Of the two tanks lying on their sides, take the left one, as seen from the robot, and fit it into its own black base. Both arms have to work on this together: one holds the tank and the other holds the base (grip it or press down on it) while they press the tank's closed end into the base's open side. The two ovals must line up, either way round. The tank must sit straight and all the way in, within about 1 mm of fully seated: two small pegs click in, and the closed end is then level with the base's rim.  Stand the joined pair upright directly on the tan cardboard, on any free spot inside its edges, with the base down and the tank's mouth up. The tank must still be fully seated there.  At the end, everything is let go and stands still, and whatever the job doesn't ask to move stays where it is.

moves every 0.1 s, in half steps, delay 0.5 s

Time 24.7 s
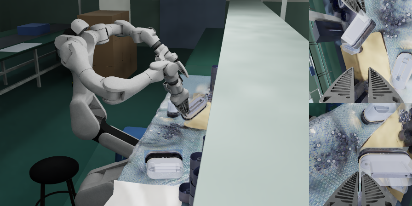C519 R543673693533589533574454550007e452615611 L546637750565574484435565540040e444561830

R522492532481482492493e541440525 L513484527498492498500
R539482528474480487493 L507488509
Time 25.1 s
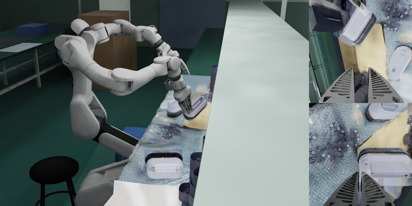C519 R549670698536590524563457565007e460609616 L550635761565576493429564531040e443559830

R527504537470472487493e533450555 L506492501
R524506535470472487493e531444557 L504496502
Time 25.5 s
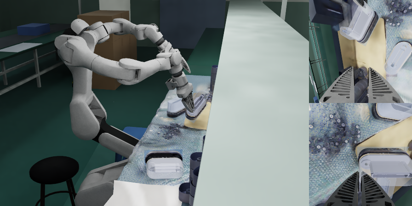C519 R555670704539591515551465579007e468600625 L550634765565576495428563528040e442558830

R519516528470472487493
R517520526470472487493e511472557
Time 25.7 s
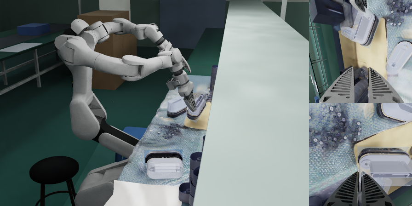C519 R557672707541591509542472586007e471596630 L551633765565575495429564528040e442558830

R508512517481484492493e508470535
R508504515491492495493
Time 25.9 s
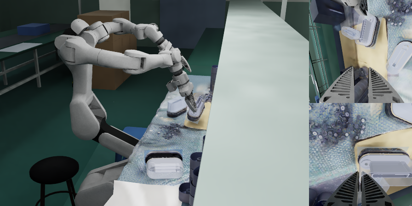C519 R560671710545589504533479592007e473593636 L551633765566575495429564528040e441558830

R509512509494494497493
R507522505494494497493
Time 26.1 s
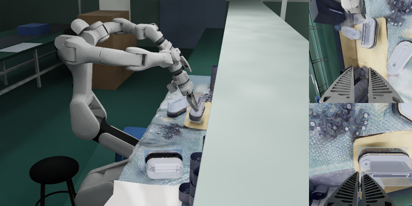C519 R562673712549587499524487596007e474591641 L551633765566575495429564528040e441558830

R503522506494494499493
R500520504496496500493e502488514
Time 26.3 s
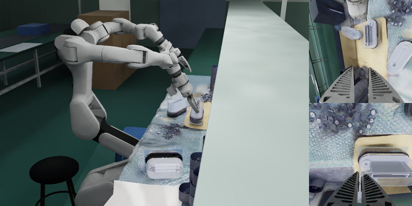C519 R563675714552585496517494598007e475589645 L551633765566575495429564528040e441558830

R500518502496496498493e502484514
R506506503
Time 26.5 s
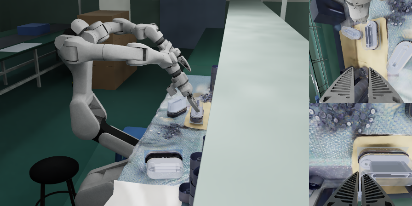C519 R564675715553585495516495599007e475588647 L551633765566575495429564528040e441558830

R507506505496498498493
R504510502
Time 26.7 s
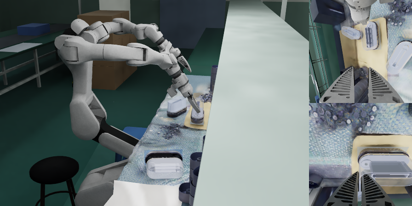C519 R564677716554584495514497599007e475589648 L551633765566575495429564528040e441558830

R498512500
R498510498 Le502490498
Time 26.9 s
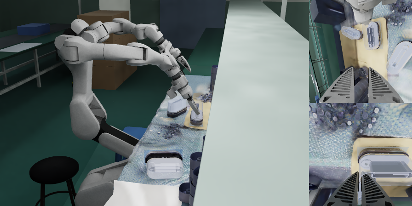C519 R564680716554584494513498599007e475588649 L551633765566575495429564528040e441558830

R498508498 Le502490498
R498508498 L510476499
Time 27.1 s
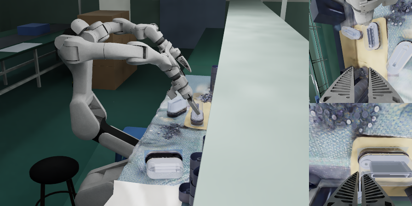C519 R565679716555583494513499599007e475587650 L551633765566575495429564528040e441558830

R498508498
R498508498e502492500 L494512501
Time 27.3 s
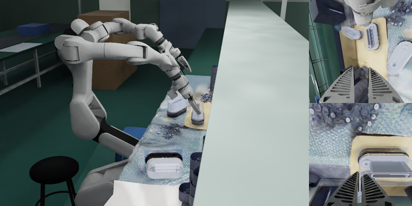C519 R565680717555583494512500599007e475588651 L551633765566575495429564528040e441557830

R498504498e502490500 L496510500
R502496500
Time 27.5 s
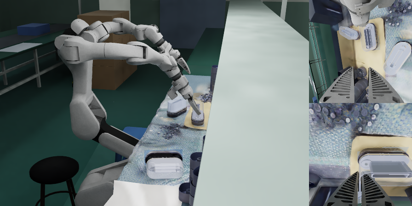C519 R565680717555583494512500599007e475588652 L551633765565575494428564528040e441557830

hold
hold
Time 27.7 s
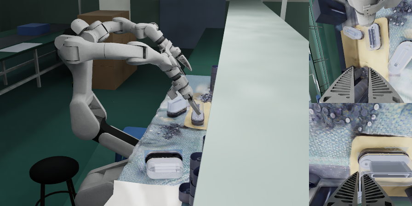C519 R565680717555583493512500599007e475588652 L552632765566575494429565528040e441556830

hold
hold
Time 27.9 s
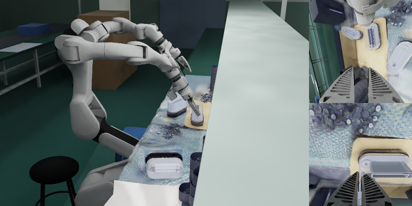C519 R565681717554584493512500599007e475587652 L551633765566575495429564528040e441556830

hold
hold
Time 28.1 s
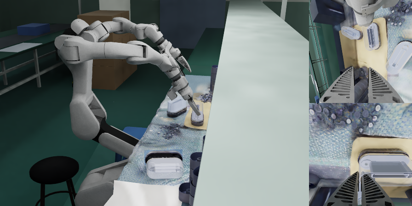C519 R565681717554584493512500599007e475587652 L551633765566575495429564528040e441556830

R500500500500498498516
R500500500500498498516
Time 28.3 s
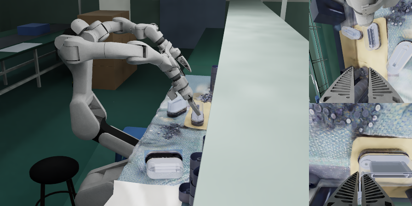C519 R565681716555584493512500599007e476587652 L551633765566575495429564528040e441556830

R502498498500500500515
hold
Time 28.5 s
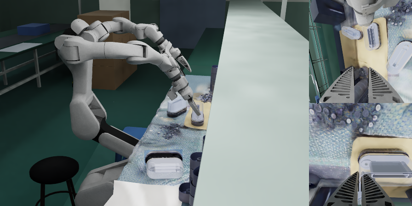C519 R565681716555584493512500599007e476587652 L551633765566575495429564528040e441556830

hold
hold
hold
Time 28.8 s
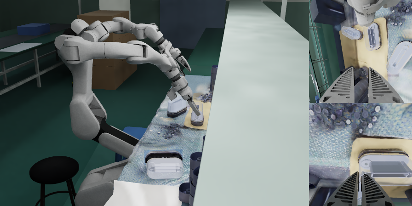C519 R564681717555583494511500599019e476587651 L551633765566575495429564528040e441556830

R498492502
R496482502
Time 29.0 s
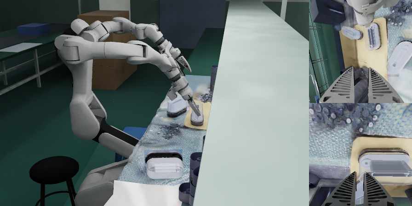C519 R565681716555583493512500599021e476587651 L551633765566575495429564528040e441556830

R496468502
R496458500
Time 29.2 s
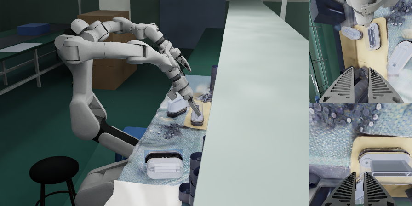C519 R565681716555583494511500599022e476587651 L551633765566575495429564528040e441556830

R494444501
R494434501
R494424501e503438492
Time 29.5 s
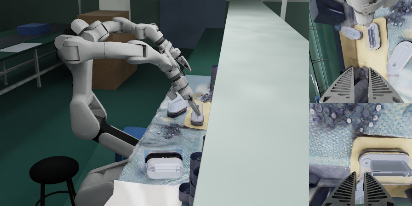C519 R565680717555583494511500599022e476586651 L551633765566575495429564528040e441556830

R492418499e501430492
R502444496
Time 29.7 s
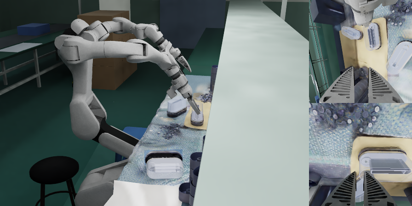C519 R564676717555583494511500599022e476583650 L551633765566575495429564528040e441556830

R505476495
R502496498
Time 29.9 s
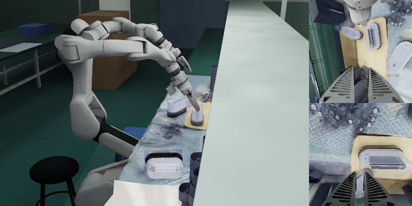C519 R563670717555584494511500599022e476579649 L551633765566575495429564528040e441556830

hold
hold
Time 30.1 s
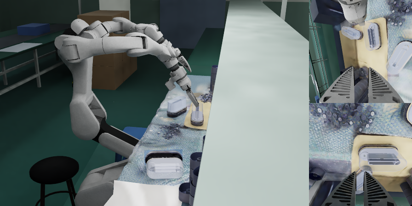C519 R561663718554584494511500599022e476574649 L551633765566575495429564528040e441556830

hold
hold
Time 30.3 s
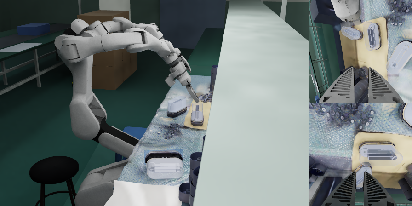C519 R562660717555583494511500599022e476571648 L551633765566575495429564528040e441556830

hold
hold
